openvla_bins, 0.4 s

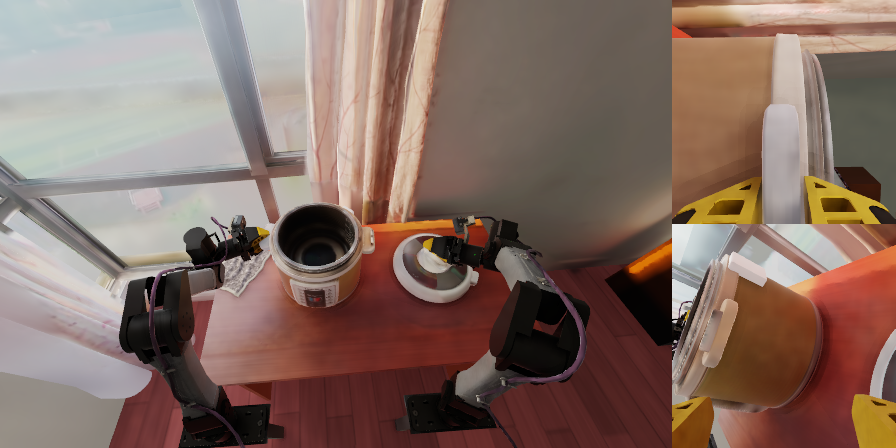R 273 66 767, -82 -17 55, 51 25 82, 67. L -210 36 796, 90 -34 26, -2 -64 -77, 16. Camera 835, -2 -63 -77

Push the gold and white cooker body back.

90 129 130 92 91 153 198 128 128 128 128 128 128 0
